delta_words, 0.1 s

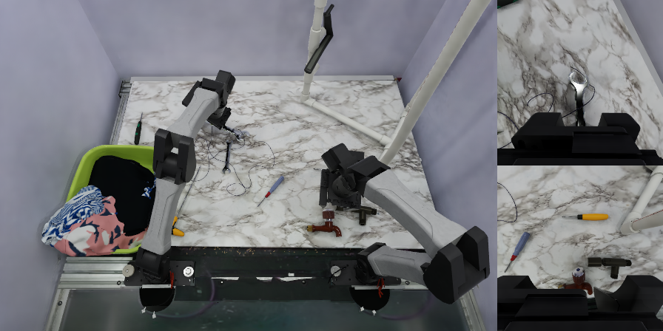R 255 851 332, 4 97 26, 99 -1 -13, 60. L -97 901 667, -22 92 33, 51 -18 84, 19. Camera 948, 0 87 49, 100 0 0

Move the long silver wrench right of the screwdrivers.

R open 1 L left 1 up 32 near 1 tipaway 2 cw 1 close 19
